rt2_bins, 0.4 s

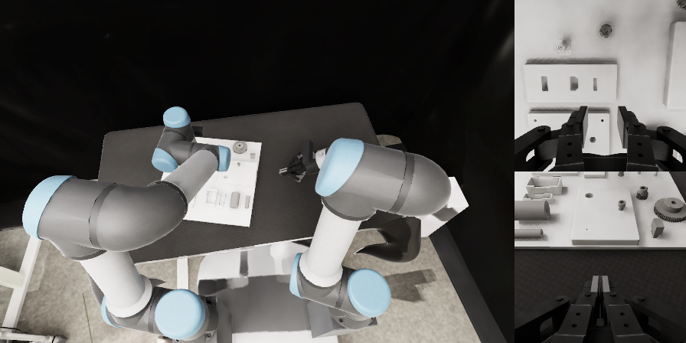R 479 -103 70, 18 77 -62, 98 -22 0, 1. L 526 240 88, -1 0 -100, -23 -97 0, 28. Camera -118 43 1085, 51 -3 -86, -10 -99 -2

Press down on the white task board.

0 128 128 128 128 128 128 255 99 148 126 128 128 128 170
